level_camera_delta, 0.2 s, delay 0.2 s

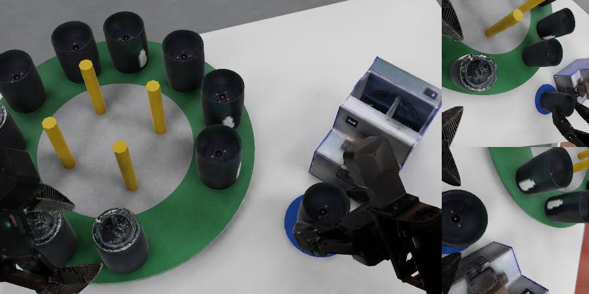R 150 770 339, -33 77 55, 85 0 52, 87. L -170 698 265, 56 77 31, 48 -1 -88, 87. Camera 838, 0 87 50, 100 0 0

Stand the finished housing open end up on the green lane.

R500500499500500500460 L508513506500503500499
